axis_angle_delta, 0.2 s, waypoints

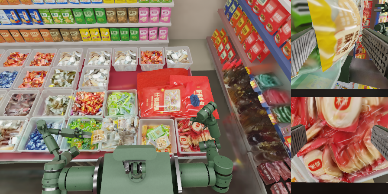R 383 -455 216, 5 -2 -100, -43 -90 0, 82. L 356 390 150, -3 -95 -31, -2 -31 95, 61. Camera -114 -35 1403, 55 -1 -83, -3 -100 0

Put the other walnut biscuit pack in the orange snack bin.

right position: 0.0 0.0 0.0; rotation: 0.95 0.00 -0.30 0.1; gripper: 8.5
left position: -0.1 -2.3 -0.1; rotation: -0.80 0.46 0.39 0.3; gripper: 6.0
